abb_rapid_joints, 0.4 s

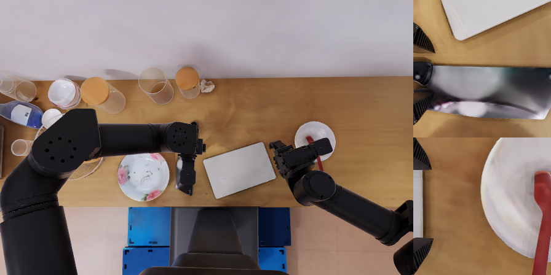R joints -28 -56 67 -119 -145 -39 -70, 308 -236 31, 0 0 -100, -94 -35 0, 85. L joints -90 20 -135 -94 -20 -8 -45, 346 89 15, 0 4 -100, 4 100 4, 54. Camera 295 7 917, 11 3 -99, 2 -100 -3
T_ROB_R: MoveAbsJ [-27.6,-56.0,67.1,-119.2,-144.9,-38.8,-70.3], vmax, fine, tool0;
T_ROB_R: g_MoveTo 85.5;
T_ROB_L: MoveAbsJ [-89.8,20.2,-135.5,-94.1,-19.9,-8.1,-45.5], vmax, fine, tool0;
T_ROB_L: g_MoveTo 53.6;

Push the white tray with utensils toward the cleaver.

T_ROB_R: g_MoveTo 86.5;
T_ROB_L: MoveAbsJ [-88.2,20.9,-133.8,-93.1,-21.3,-9.0,-46.6], vmax, fine, tool0;
T_ROB_L: g_MoveTo 54.5;
